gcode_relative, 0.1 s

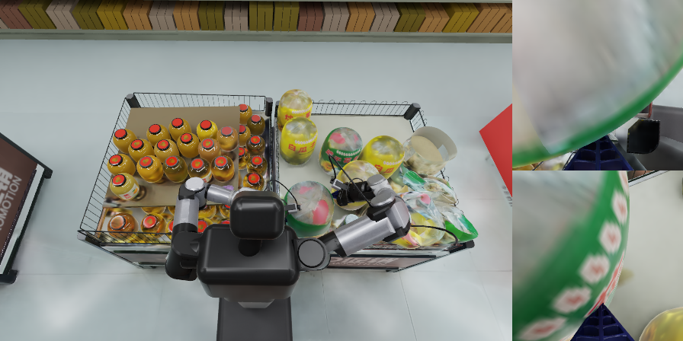R 364 -398 249, 26 55 -79, 92 -39 3, 0. L 228 -169 246, 6 -56 -83, -99 -14 2, 0. Camera -184 -25 1480, 49 1 -87, 2 -100 0

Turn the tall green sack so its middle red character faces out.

T1 G91 G1 X-0.8 Y-1.1 Z-0.1
T2 G91 G1 X2.0 Y1.0 Z-0.2
